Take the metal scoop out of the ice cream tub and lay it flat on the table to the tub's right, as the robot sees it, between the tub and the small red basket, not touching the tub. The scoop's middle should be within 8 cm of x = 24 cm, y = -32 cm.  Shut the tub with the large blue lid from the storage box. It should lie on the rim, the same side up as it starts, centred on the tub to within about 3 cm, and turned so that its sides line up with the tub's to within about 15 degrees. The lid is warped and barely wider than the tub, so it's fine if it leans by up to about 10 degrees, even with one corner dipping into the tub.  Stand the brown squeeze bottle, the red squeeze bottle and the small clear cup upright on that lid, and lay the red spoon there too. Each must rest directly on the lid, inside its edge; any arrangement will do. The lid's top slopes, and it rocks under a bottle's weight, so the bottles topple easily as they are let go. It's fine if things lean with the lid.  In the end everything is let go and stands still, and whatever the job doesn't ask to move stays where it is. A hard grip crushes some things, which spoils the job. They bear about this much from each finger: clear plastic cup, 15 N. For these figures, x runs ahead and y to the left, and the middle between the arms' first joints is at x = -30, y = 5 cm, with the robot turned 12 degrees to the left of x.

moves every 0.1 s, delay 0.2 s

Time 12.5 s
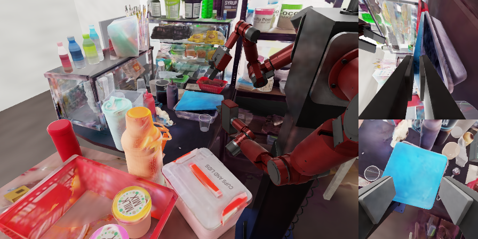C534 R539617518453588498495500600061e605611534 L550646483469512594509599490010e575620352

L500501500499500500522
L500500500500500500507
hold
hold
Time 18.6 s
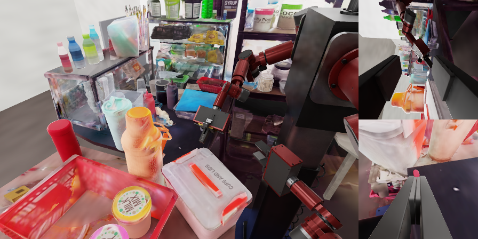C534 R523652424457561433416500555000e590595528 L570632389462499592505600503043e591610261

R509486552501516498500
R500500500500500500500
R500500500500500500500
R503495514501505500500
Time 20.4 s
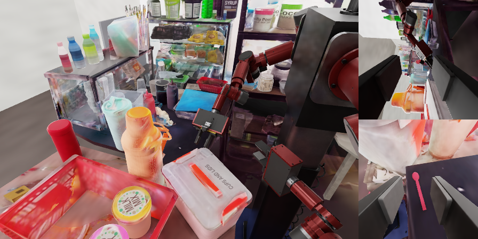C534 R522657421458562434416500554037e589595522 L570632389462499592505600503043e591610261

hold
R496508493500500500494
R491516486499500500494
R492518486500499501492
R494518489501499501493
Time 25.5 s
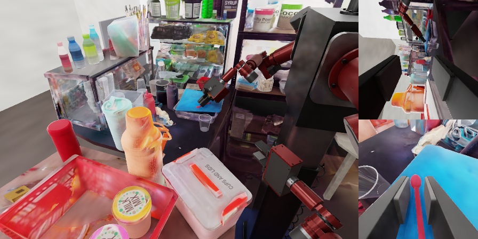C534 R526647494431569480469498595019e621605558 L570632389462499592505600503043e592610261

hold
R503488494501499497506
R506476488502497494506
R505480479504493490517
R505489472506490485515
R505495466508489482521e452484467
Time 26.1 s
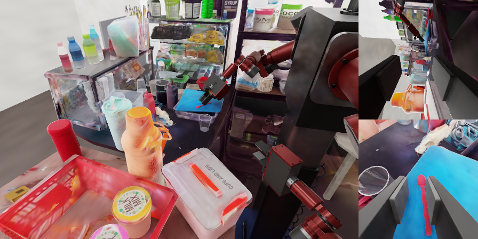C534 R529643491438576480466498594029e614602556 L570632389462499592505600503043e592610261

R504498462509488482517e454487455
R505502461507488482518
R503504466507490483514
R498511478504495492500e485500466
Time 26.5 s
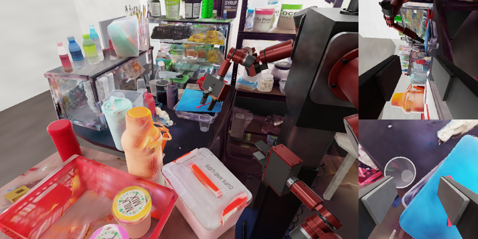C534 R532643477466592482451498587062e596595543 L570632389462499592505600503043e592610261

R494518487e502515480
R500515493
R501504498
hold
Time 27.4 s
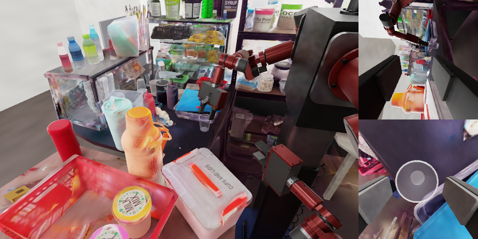C534 R531650469477596485445500584070e590595531 L570632389462499592505600503043e592610261

R499507498
R499505499
R499502499500499500495
R500501500500499500495
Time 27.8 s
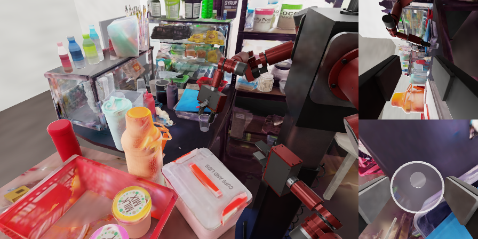C534 R530654468477596485445500584070e590596529 L570632389462499592505600503043e592610261

R500500500500500500495
R500500500500500500495
R500500500500500500495
R500500500500500500495
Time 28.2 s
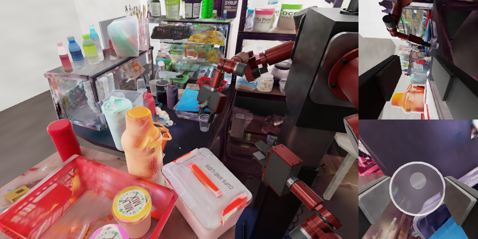C534 R530654468477596485444500583064e591596529 L570632389462499592505600503043e592610261

hold
hold
hold
hold
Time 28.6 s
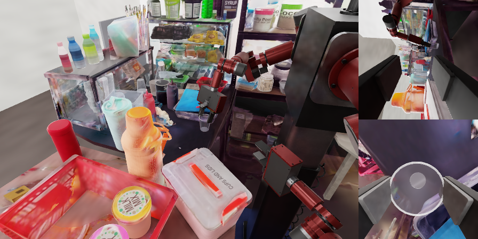C534 R530654468477596485444500583061e590595529 L570632389462499592505600503043e592610261

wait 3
R500486500500501500500
R500472500500502500500
R499460500499503501500
R499454500499504501500
R502457508498506501500e498499497
R505460516498507502500e504507500
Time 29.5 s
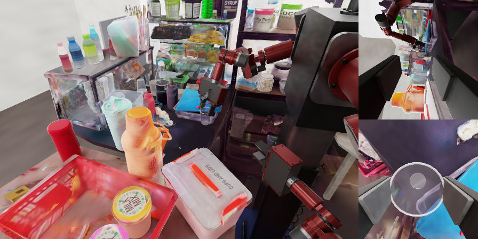C534 R531642468477596486448500585061e588592530 L570632389462499592505600503043e592610261

R512476526497511502500
R515487536497515503500
R518496544497516502500e525524519
R520500547497516502500e530528518
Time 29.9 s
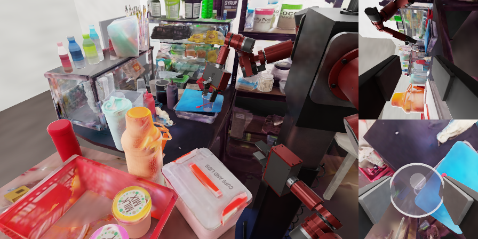C534 R534627478472595486461501592061e590594533 L570632389462499592505600503043e592610261

R521503542497515501500
R518504542497513501500
R518506543498510501500
R520508545499509501500e535517519
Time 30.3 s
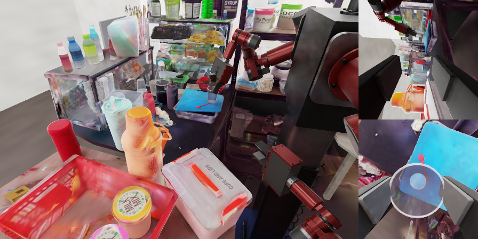C534 R542627497466594490483505598061e602603543 L570632389462499592505600503043e592610261

R517507538499507501500e531516512
R514507527499505500500
R507504514499503500500
R502502504
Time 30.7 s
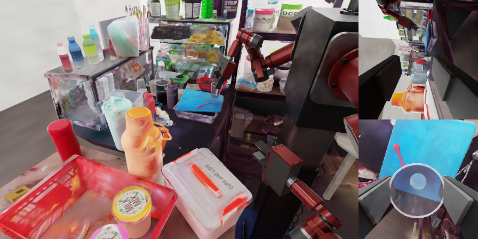C534 R549629514463593492495506600061e614608550 L570632389462499592505600503043e592610261

hold
hold
hold
hold
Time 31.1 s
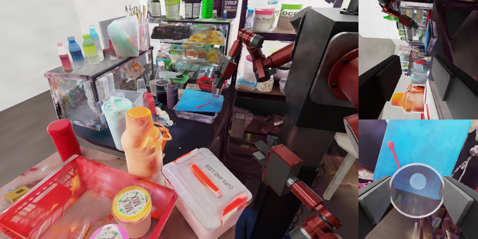C534 R550630516463593492497507600061e617609552 L570632389462499592505600503043e592610261

R499506500
R498511500
R500511500
R500509500
R500506500
R500504500e501506493
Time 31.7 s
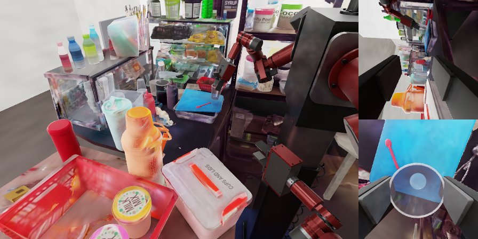C534 R549634516463593492496507600061e619610552 L570632389462499592505600503043e592610261

R500503500501500500517e500506492
R500501498500500500517
R500500499500500500505
hold
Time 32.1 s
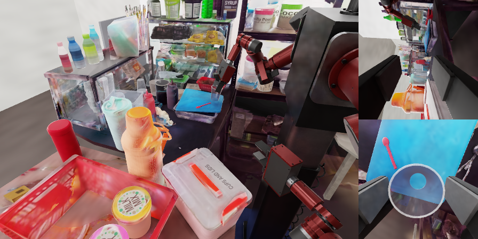C534 R549635516463593493497507600075e620612550 L570632389462499592505600503043e592610261

hold
hold
hold
hold
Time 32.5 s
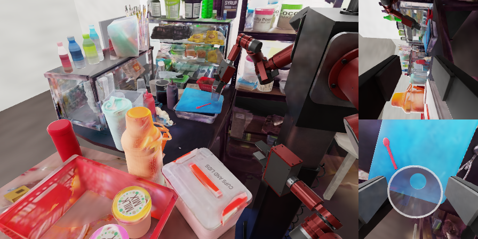C534 R549635516463593493497507600078e619612550 L570632389462499592505600503043e592610261

hold
R497488500500501503500
R494475501501502506500
R478479504502502512500
R462487507502503518500
R456497510503504519500e512511492
R451503510503504519500e514514488
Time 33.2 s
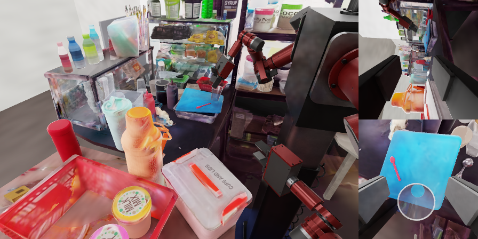C534 R542627517449586495499505600078e619611550 L570632389462499592505600503043e592610261

R451506509502505519500
R451507510503505519500
R452508510503504519500
R452507510503505519500
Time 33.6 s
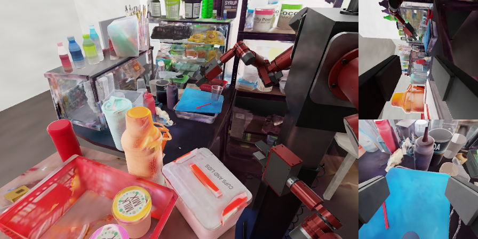C534 R519626521425566503505502600078e623616546 L570632389462499592505600503043e592610261

R463507508503504514500
R473507505502502510500
R486502502501501505500
R498503501
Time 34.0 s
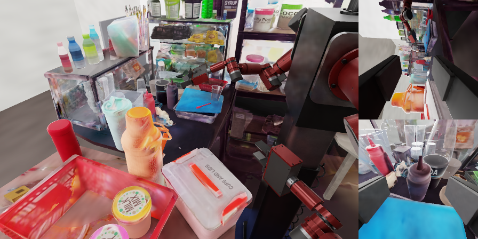C534 R500628525410543509510500599078e625619541 L570632389462499592505600503043e592610261

hold
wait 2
R492503501
R485507501
R482508501
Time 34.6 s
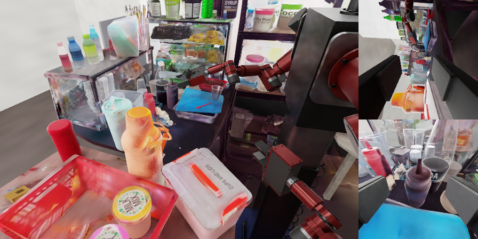C534 R497629525409541510511499599078e624619539 L570632389462499592505600503043e592610261

R481508501
R483507501
R485506501
R489504501
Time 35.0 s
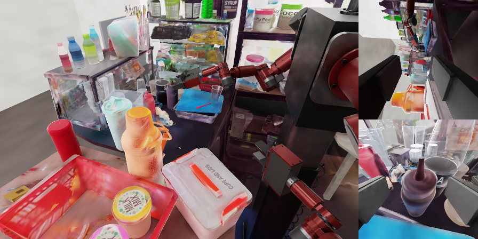C534 R491632526409541510511499599078e619618537 L570632389462499592505600503043e592610261

R492502501
R495501501
R498501500
R499501500499500500490
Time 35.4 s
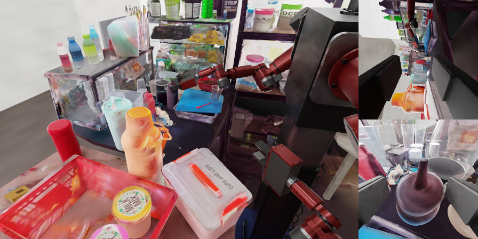C534 R486634526409541510511499599078e615617535 L570632389462499592505600503043e592610261

R500500500499500500490
R500500501500500501481
R500500501500500500481
R500501500500501499481
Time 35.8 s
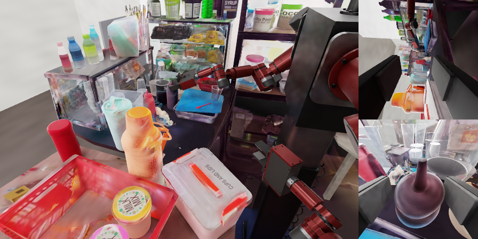C534 R485635526409541510511500599066e615617535 L570632389462499592505600503043e592610261

R500500500500500501481
R500500500500500501490
R500500501500500500490
R500500500500500500490
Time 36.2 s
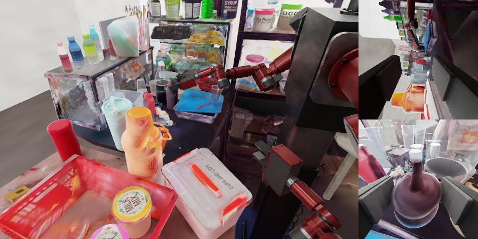C534 R485634526409541510511500599061e615617535 L570632389462499592505600503043e592610261

hold
hold
hold
hold
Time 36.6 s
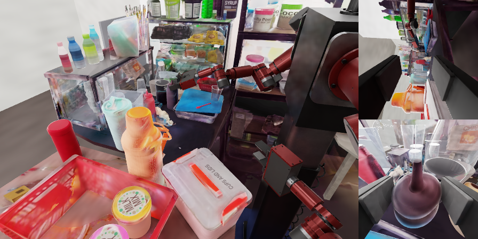C534 R485634526409541510511500599061e615617535 L570632389462499592505600503043e592610261

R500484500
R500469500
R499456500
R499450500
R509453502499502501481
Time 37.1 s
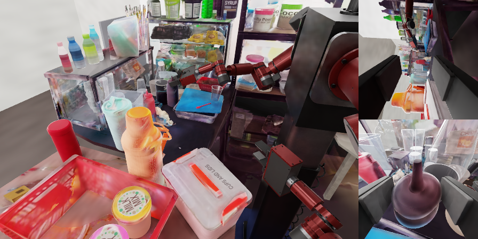C534 R485626526410542510512500599057e613615537 L570632389462499592505600503043e592610261

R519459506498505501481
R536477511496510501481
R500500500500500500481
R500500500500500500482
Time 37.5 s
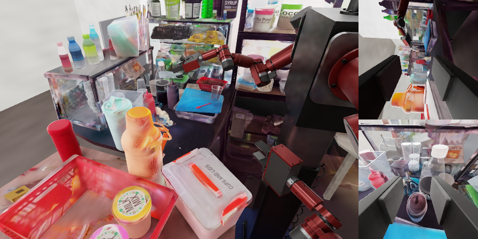C534 R492609529410542516518503598032e610612540 L570632389462499592505600503043e592610261

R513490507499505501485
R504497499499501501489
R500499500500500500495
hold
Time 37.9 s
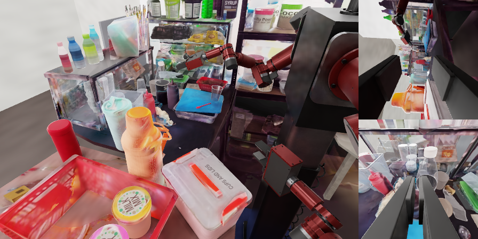C534 R495608529411541518521503598002e612613540 L570632389462499592505600503043e592610261

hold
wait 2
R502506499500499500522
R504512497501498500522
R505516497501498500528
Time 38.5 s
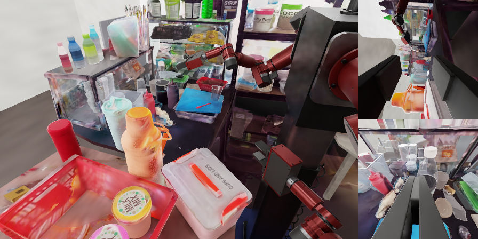C534 R495608529411541517520504598005e613613540 L570632389462499592505600503043e592610261

R505517497501498500518
R505517498501498500522
R504517497501498500518
R503523496501497499517
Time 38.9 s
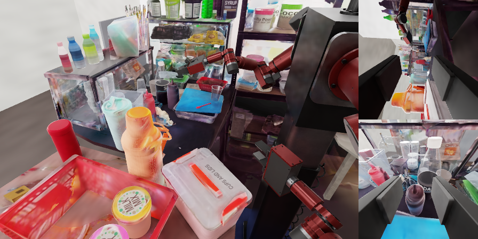C534 R496614528410540515517502598046e617616540 L570632389462499592505600503043e592610261

R503528496501497499513
R502527497501498499511
R500526496501498499508
R500515498
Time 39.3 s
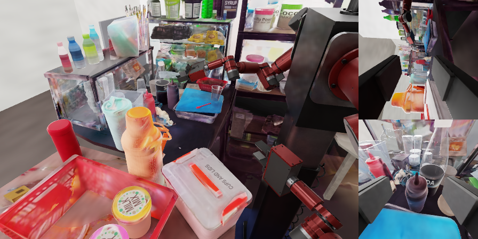C534 R497623526409540512513500599073e622618540 L570632389462499592505600503043e592610261

R501505499
hold
hold
R492504500
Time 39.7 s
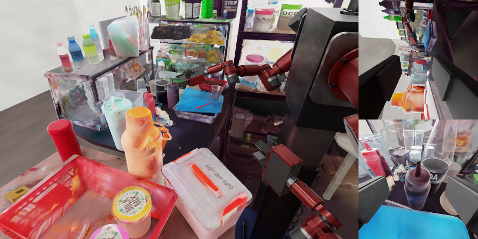C534 R497628525409541511512499599077e623619539 L570632389462499592505600503043e592610261

R484508501
R481508501
R481508501
R483506501
R485506501
